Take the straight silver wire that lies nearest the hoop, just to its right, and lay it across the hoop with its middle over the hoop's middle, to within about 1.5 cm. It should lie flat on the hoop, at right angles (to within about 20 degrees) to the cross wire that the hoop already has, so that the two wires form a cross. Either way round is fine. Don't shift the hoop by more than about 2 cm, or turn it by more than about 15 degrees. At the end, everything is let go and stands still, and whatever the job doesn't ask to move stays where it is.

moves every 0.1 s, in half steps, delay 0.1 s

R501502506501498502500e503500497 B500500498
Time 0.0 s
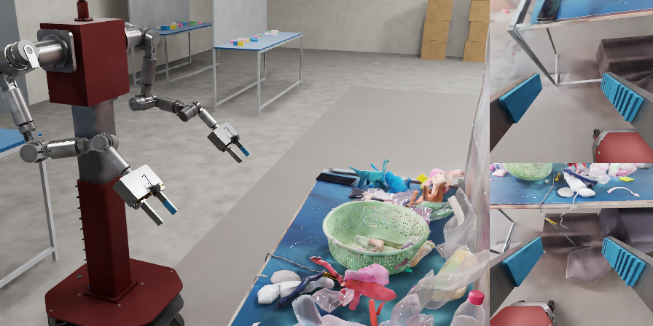C520 R437674611567567469460498408074e325635652 L497690790568568473459505409075e388638842 E500545

R502500514505496507500e509494485 L497498493
R499508533511492515500e517490473 L498498494
R494514551514488522500e524484464
R479518563514484529500e527480456 L498500494
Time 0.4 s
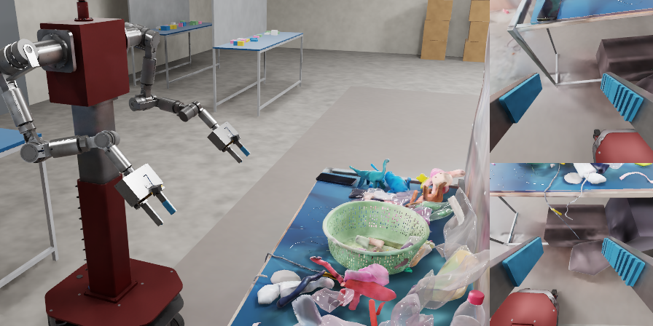C520 R435678618561576478466500406074e327633649 L498690790568568473459505409075e388638842 E500545

R458522568514480538500e528476453 L498500494
R434524565513476545500e529472451
R418520557509476546500e527470451
R405512543505476548500e524468455
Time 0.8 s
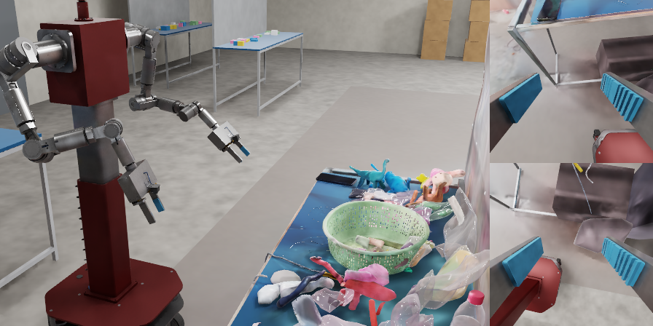C520 R422684634537593495482502402074e332628639 L498690790568568473459505409075e388638842 E500545

R399504528503478547500e521470458
R409498515500482541500e515472465
R428494505500486530500e513478475
R460492498500492515500e504488485
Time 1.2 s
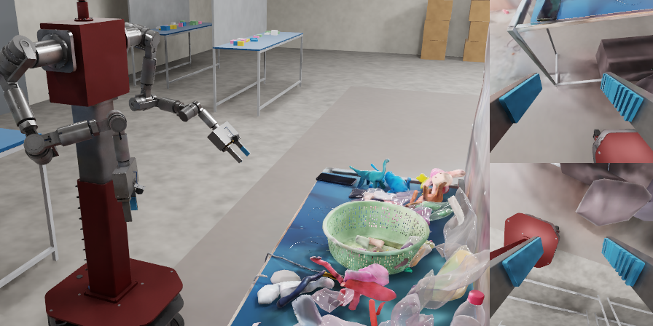C520 R401686641503600501498501400074e336623631 L498690790568568473459505409075e388638842 E500545

R489494496e504494494
R505494496
R507494497
R507496495
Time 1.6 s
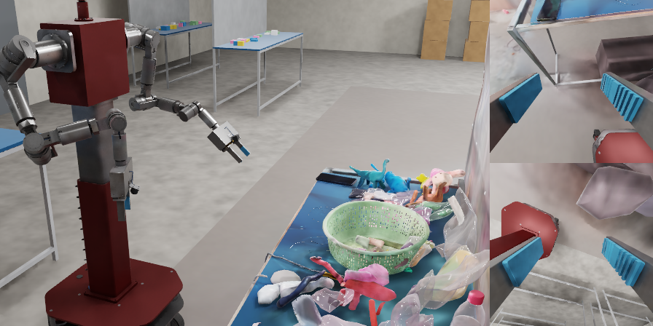C520 R397685641498600501501501400074e337621630 L498690790568568473459505409075e388638842 E500545

R507496495
R506494498
R504496498
R503500497
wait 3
B504502500
B508505500
B512507500
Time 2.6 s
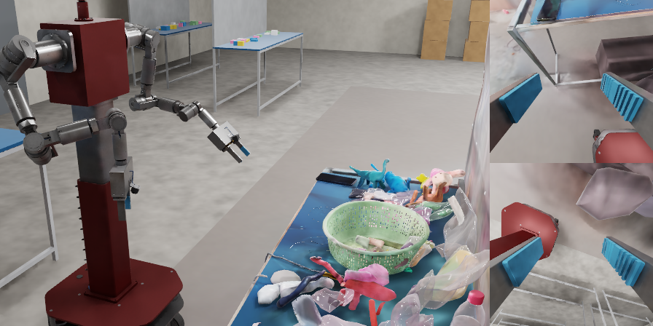C520 R398685640499600501501501400074e338621630 L498690790568568473459505409075e389638842 E500545

B515509500
B516510500
B516510500
B516510500
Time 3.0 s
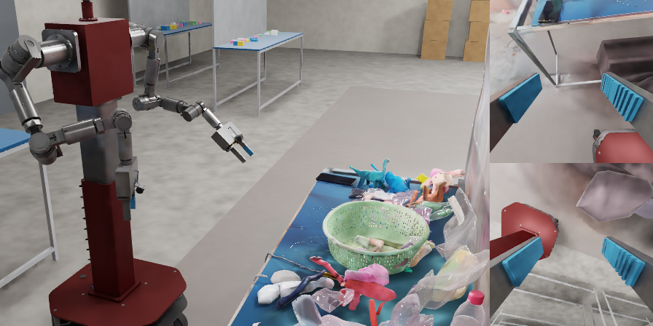C520 R402685641499600501501501400074e341621630 L502690791568568473459505409075e393638842 E500545

B516510500
B516509500
B516509500
B516509500
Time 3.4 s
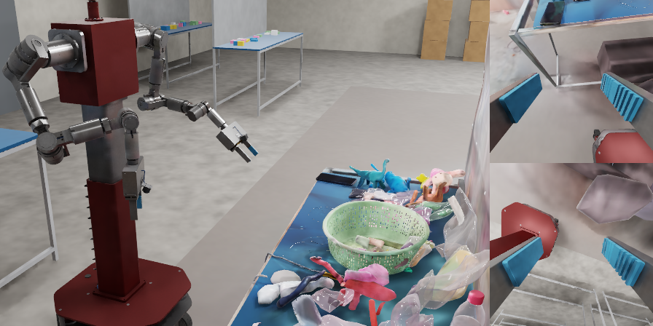C520 R407685642499600501501501400074e347621631 L507690791568568473459505409075e398638843 E500545

B515510500
B515510500
B515510500
B516510500
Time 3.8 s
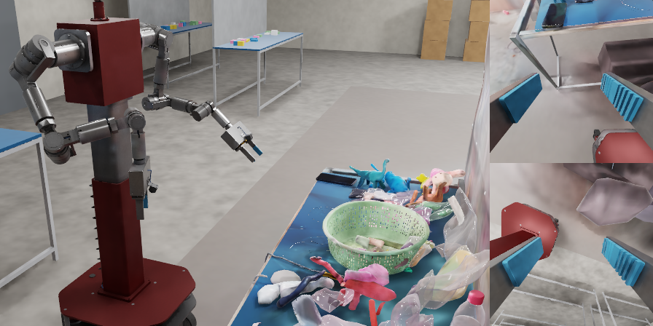C520 R412685642499600501501501400074e352621631 L512690792568568473459505409075e403638843 E500545

B516510500
B516510500
B516510500
B516509500
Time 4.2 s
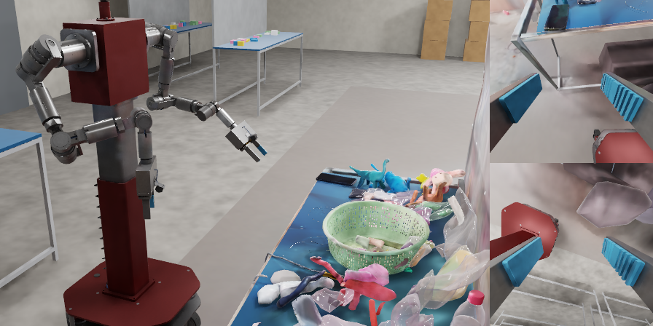C520 R417685643499600501501501400074e357621632 L517690793568568473459505409075e408638844 E500545

B516509500
B515509500
B515510500
B515510500
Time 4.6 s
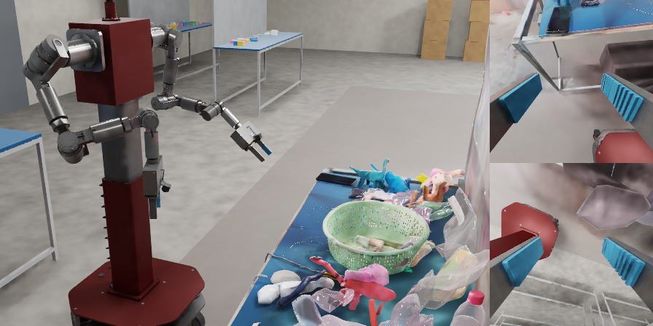C520 R422685643499600501501501400074e362621633 L523690793568568473459505409075e413638845 E500545

B516510500
B516510500
B516510500
B516510500
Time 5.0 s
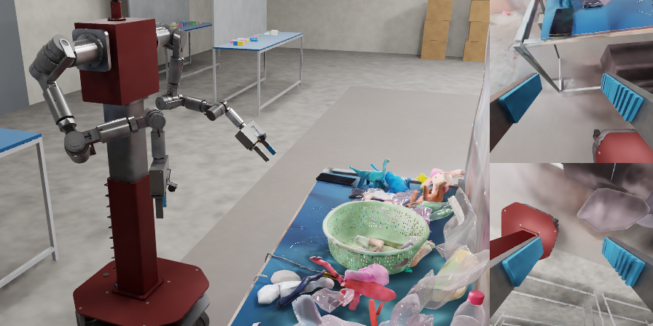C520 R427685644499600501501501400074e367621633 L528690794568568473459505409075e418638845 E500545

B516510500
B516509500
B516509500
B515509500
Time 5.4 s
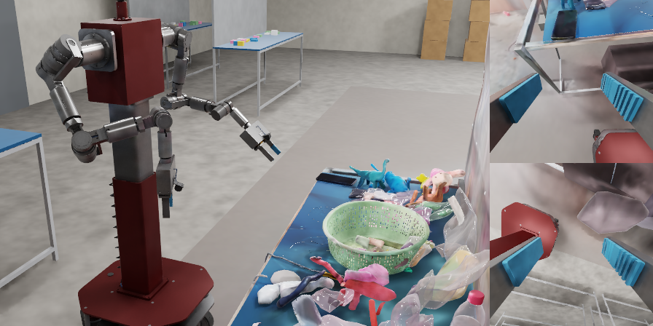C520 R432685645499600501501501400074e372621634 L533690794568568473459505409075e424638846 E500545

B515510500
B515510500
B516510500
B516510500
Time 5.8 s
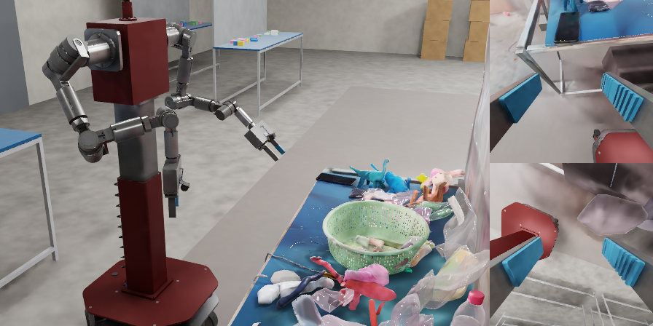C520 R437685645499600501501501400074e377621635 L538690795568568473459505409075e428638847 E500545

B516510500
B516510500
B516509500
B516509500
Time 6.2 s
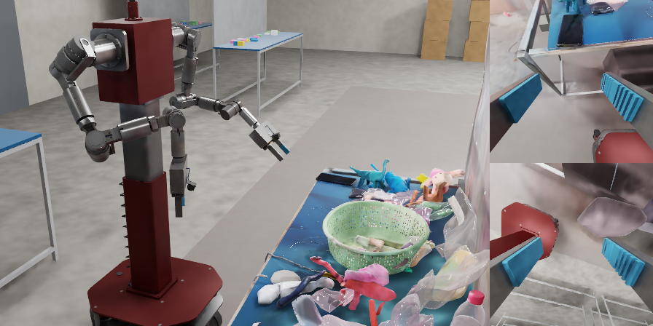C520 R442685646499600501501501400074e382621635 L543690796568568473459505409075e434638847 E500545

B516509500
B515510500
B515510500
B515510500
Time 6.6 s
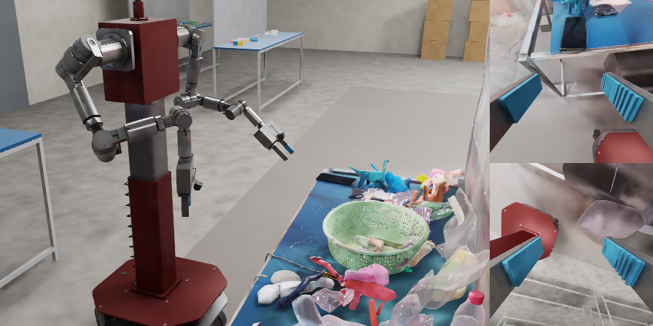C520 R447685647499600501501501400074e387621636 L548690796568568473459505409075e439638848 E500545

B516510500
B516510500
B516510500
B516510500
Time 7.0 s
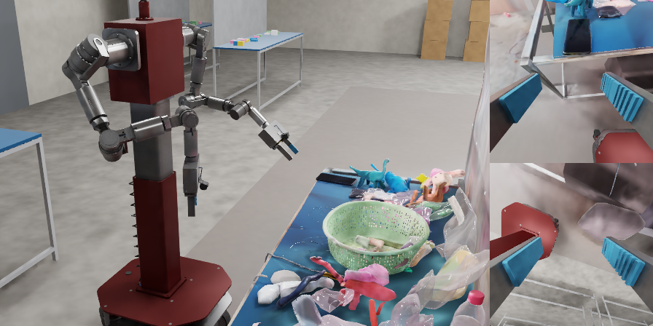C520 R453685647499600501501501400074e392621636 L553690797568568473459505409075e444638849 E500545

B516509500
B516509500
B515509500
B515510500
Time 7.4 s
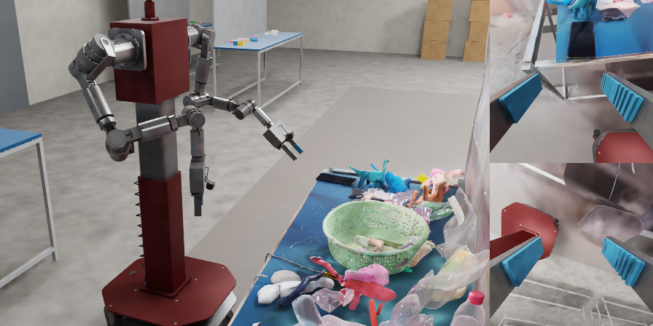C520 R458685648499600501501501400074e397621637 L558690798568568473459505409075e449638849 E500545

B515510500
B516510500
B516510500
B516510500
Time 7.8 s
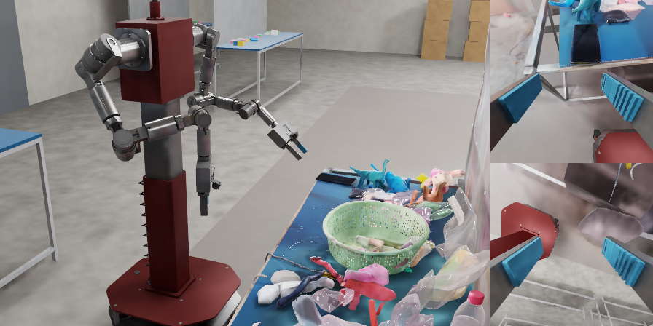C520 R463685649499600501501501400074e402621638 L563690798568568473459505409075e454638850 E500545

B516510500
B516509500
B516509500
B515509500
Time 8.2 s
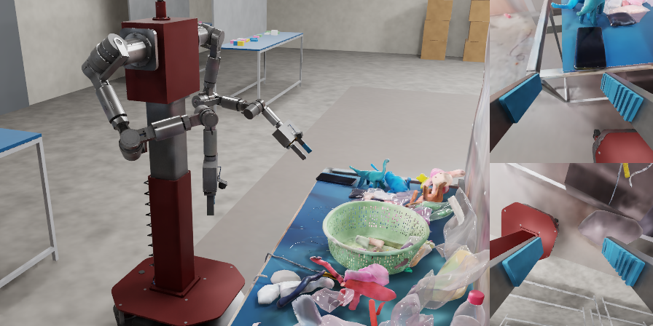C520 R468685649499600501501501400074e407621638 L568690799568568473459505409075e459638850 E500545

B515510500
B515510500
B516510500
B516510500
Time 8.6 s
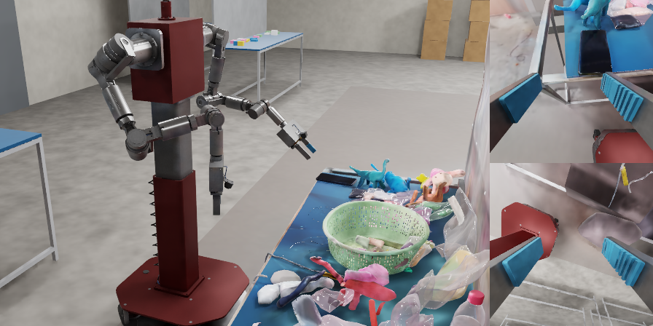C520 R473685650499600501501501400074e412621639 L573690800568568473459505409075e464638851 E500545

B516510500
B516510500
B516509500
B516509500
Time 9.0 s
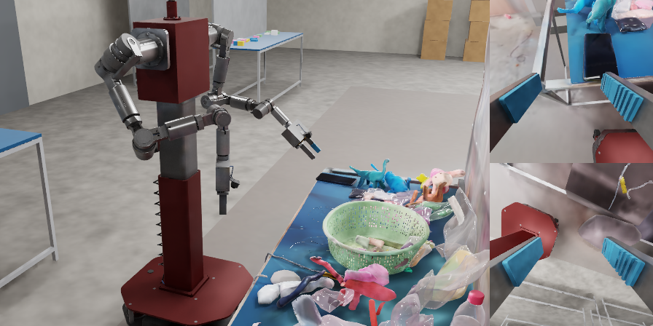C520 R478685650499600501501501400074e417621640 L578690800568568473459505409075e469638852 E500545

B516509500
B515510500
B515510500
B515510500
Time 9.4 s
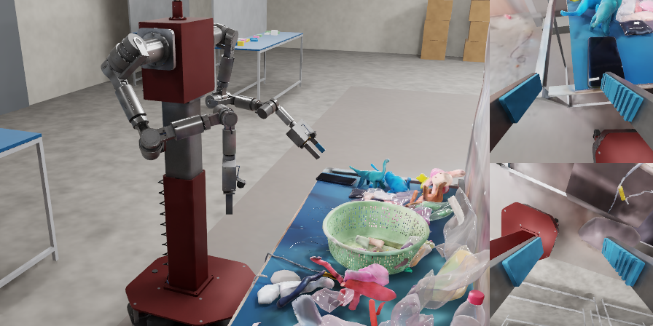C520 R483685651499600501501501400074e423621640 L583690801568568473459505409075e474638852 E500545

B516510500
B516510500
B516510500
B516510500
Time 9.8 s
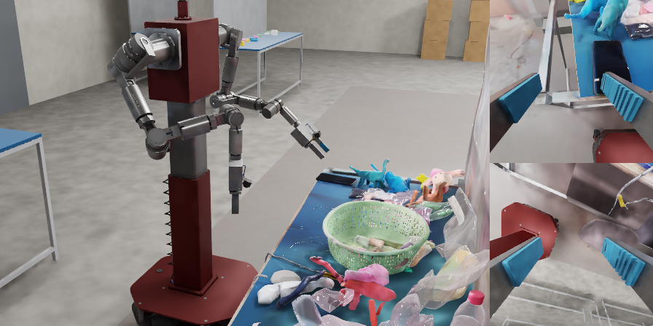C520 R488685652499600501501501400074e428621641 L588690801568568473459505409075e479638853 E500545

B516509500
B516509500
B516509500
B515510500
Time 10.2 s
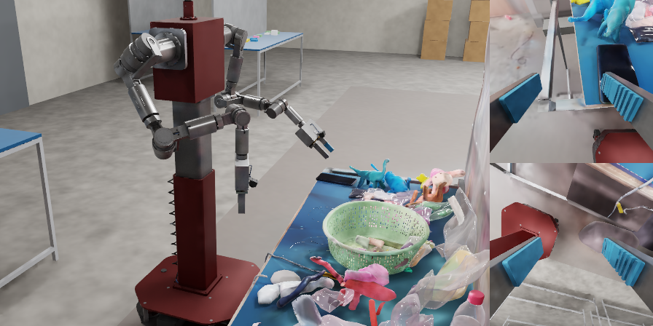C520 R493685652499600501501501400074e433621641 L593690802568568473459505409075e484638854 E500545

B515510500
B515510500
B516510500
B516510500
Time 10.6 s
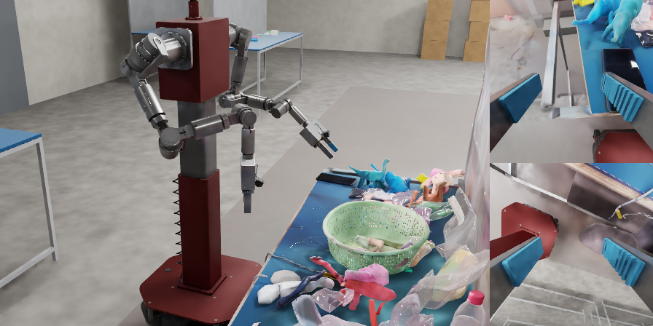C520 R498685653499600501501501400074e438621642 L598690803568568473459505409075e489638854 E500545

B516510500
B516509500
B516509500
B516509500
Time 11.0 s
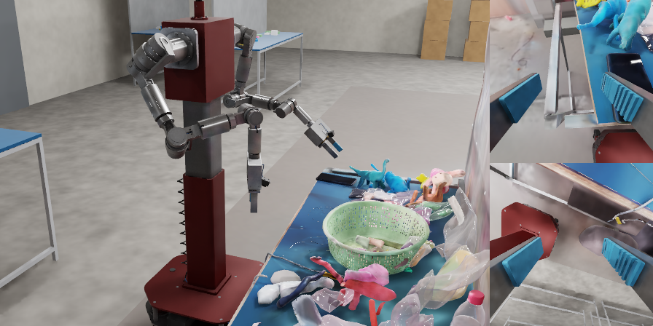C520 R503685654499600501501501400074e443621643 L604690803568568473459505409075e494638855 E500545

B515510500
B515510500
B515510500
B516510500
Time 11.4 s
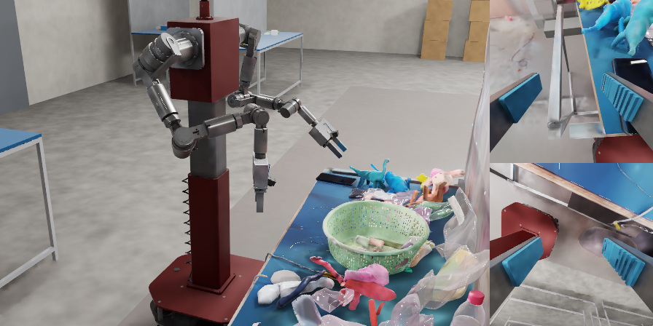C520 R508685654499600501501501400074e448621643 L609690804568568473459505409075e499638856 E500545

B516510500
B516510500
B516510500
B516509500
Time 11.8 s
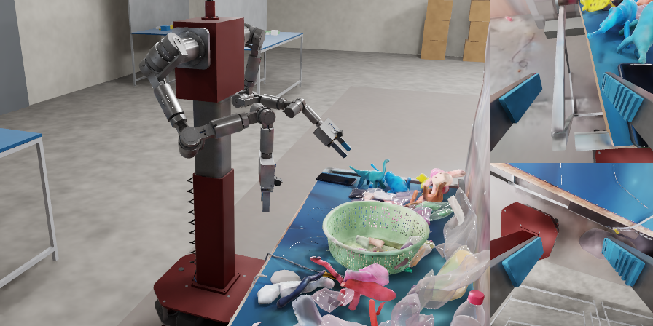C520 R513685655499600501501501400074e453621644 L614690805568568473459505409075e505638856 E500545

B516509500
B516509500
B515510500
B515510500
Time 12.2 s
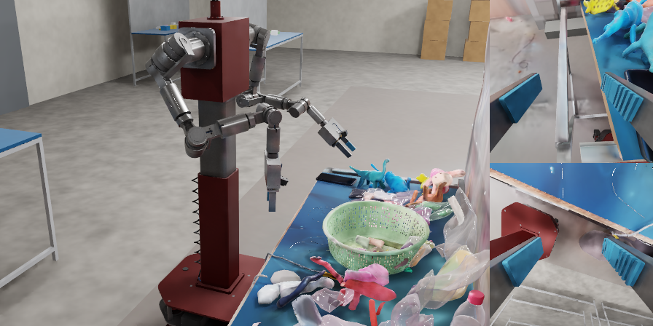C520 R518685655499600501501501400074e458621645 L619690805568568473459505409075e510638857 E500545

B515510500
B516510500
B516510500
B516510500
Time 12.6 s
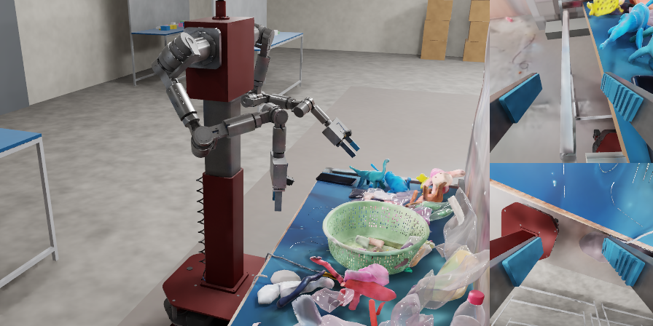C520 R523685656499600501501501400074e463621645 L624690806568568473459505409075e515638857 E500545

B516510500
B516509500
B516509500
B516509500
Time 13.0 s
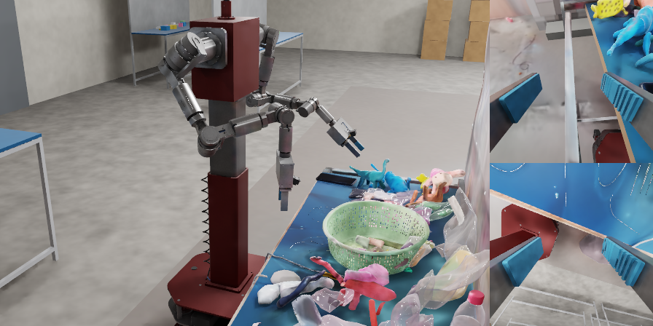C520 R529685657499600501501501400074e468621646 L629690807568568473459505409075e520638858 E500545

B515510500
B515510500
B515510500
B516510500
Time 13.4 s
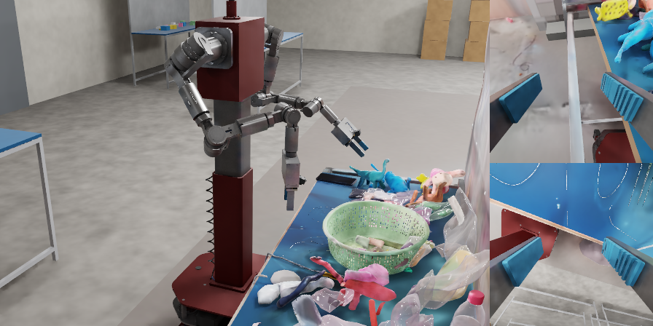C520 R534685657499600501501501400074e473621647 L634690807568568473459505409075e525638859 E500545

B516510500
B516510500
B516509500
B516509500
